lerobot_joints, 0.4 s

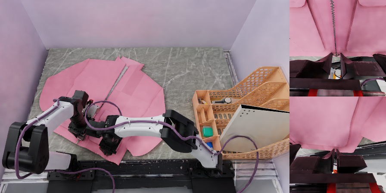R joints 77 128 99 -54 1 103, 79 155 28, 5 13 -99, -44 -89 -14, 7. L joints -10 78 39 -52 0 16, 156 285 31, 0 0 -100, -45 -89 0, 29. Camera -177 8 937, 52 -3 -86, -2 -100 2
{"right_j1.pos": 76.7, "right_j2.pos": 127.9, "right_j3.pos": 99.3, "right_j4.pos": -54.0, "right_j5.pos": 1.2, "right_j6.pos": 102.6, "right_grip.pos": 8, "left_j1.pos": -10.3, "left_j2.pos": 77.7, "left_j3.pos": 38.8, "left_j4.pos": -51.6, "left_j5.pos": -0.4, "left_j6.pos": 15.9, "left_grip.pos": 33}

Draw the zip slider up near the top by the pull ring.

{"right_j1.pos": 76.7, "right_j2.pos": 130.2, "right_j3.pos": 99.1, "right_j4.pos": -52.9, "right_j5.pos": 1.8, "right_j6.pos": 103.0, "right_grip.pos": 0, "left_j1.pos": -9.8, "left_j2.pos": 77.9, "left_j3.pos": 37.4, "left_j4.pos": -50.7, "left_j5.pos": -0.3, "left_j6.pos": 15.4, "left_grip.pos": 0}
